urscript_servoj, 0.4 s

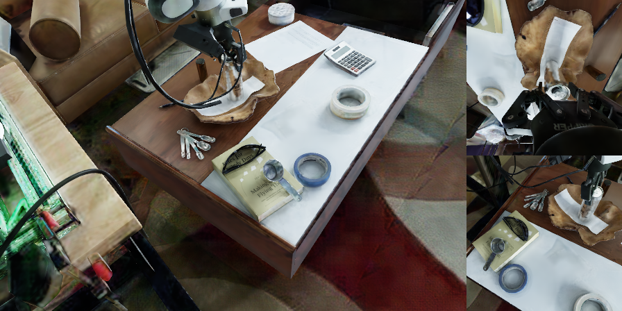R joints 12 64 -3 -102 29 178 -26, 617 60 143, 20 2 -98, -11 99 -1, 68. Camera 158 -594 721, 33 53 -78, 76 -64 -11
servoj([0.2143, 1.1209, -0.0467, -1.7773, 0.5144, 3.1062, -0.4461])
rq_move(58)

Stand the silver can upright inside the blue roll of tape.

servoj([0.2215, 1.1251, -0.0505, -1.7734, 0.5166, 3.1097, -0.4336])
rq_move(101)
